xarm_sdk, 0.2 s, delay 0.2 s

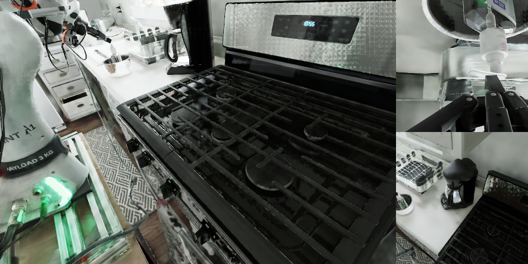R 402 655 179, 75 9 -65, -12 99 1, 0. Camera 125 -504 361, 43 67 -61, 79 -61 -12
arm.set_servo_cartesian([402.0, 654.7, 179.2, 179.4, 49.1, -173.5])
arm.set_gripper_position(5)

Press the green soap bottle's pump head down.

arm.set_servo_cartesian([425.0, 622.4, 228.8, 179.8, 47.7, -174.6])
arm.set_gripper_position(150)
